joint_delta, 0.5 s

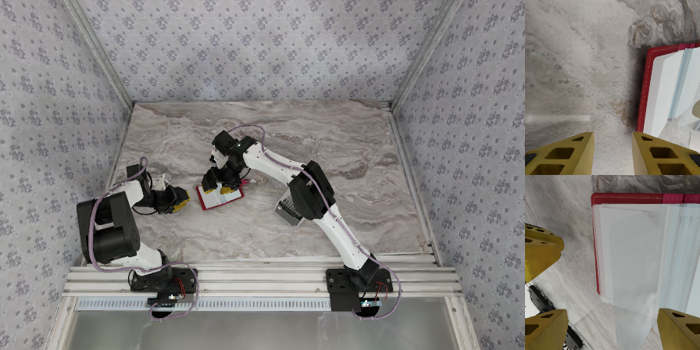R joints 48 141 123 -55 -35 32, 284 164 60, -28 56 -78, 28 -73 -63, 58. L joints 16 87 38 -34 41 -13, 258 268 33, 28 -59 -76, 35 -67 65, 22. Camera -167 -1 955, 50 0 -87, 0 -100 0

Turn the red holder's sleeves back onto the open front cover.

R528563581541496535489 L501484523460526529499
